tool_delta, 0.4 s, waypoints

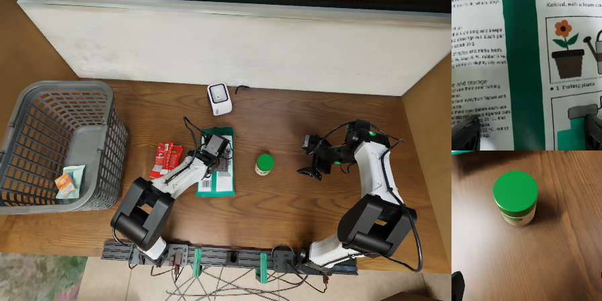R 288 744 294, -62 76 19, 30 0 96, 97. L -23 852 324, 13 92 38, 99 -10 -9, 69. Camera 908, 2 92 40, 100 -2 0

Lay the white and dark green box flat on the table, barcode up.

R500501500501499501499 L488493525503501500495
